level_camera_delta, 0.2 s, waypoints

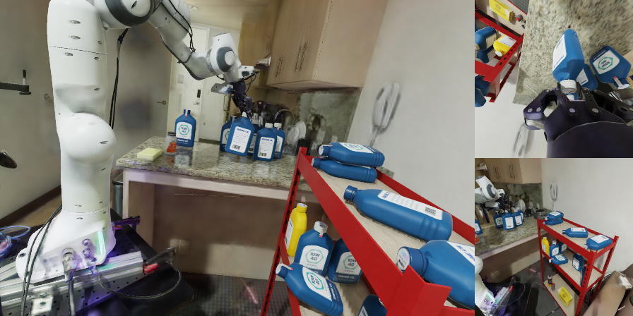R 57 98 1100, 45 86 26, -51 0 86, 40. Camera 342, 4 27 96, 99 -15 0

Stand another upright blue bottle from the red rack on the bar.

R502497547504500494460
